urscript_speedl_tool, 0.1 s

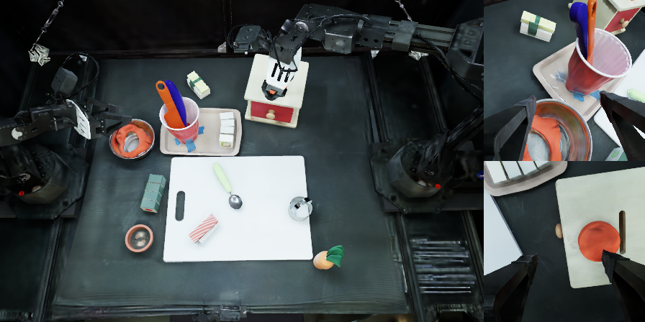R 77 667 493, -20 98 7, 32 0 95, 60. L -294 701 436, 75 45 48, 65 -38 -66, 60. Camera 843, 0 91 40, 100 0 0

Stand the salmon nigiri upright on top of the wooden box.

speedl(in_tool([0.031, -0.129, 0.011, 0.12, 0.04, -0.42]), a=5) # right
rq_move(0) # right
speedl(in_tool([0.000, 0.000, 0.000, 0.00, 0.00, 0.00]), a=5) # left
rq_move(0) # left
